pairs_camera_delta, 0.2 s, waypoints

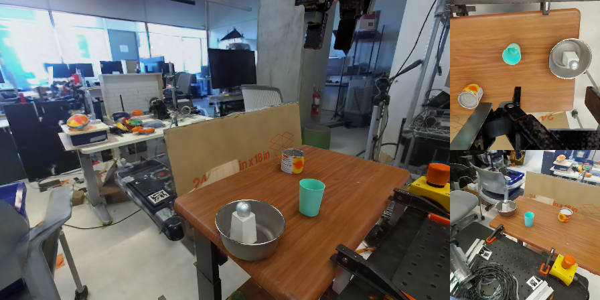R 138 -138 288, -2 90 43, -79 25 -56, 71. Camera 291, -2 -94 -34

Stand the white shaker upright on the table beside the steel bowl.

position x=-50 y=+47 z=+17 rotation rx=-1.8 ry=+0.2 rz=-0.1 grip=-6
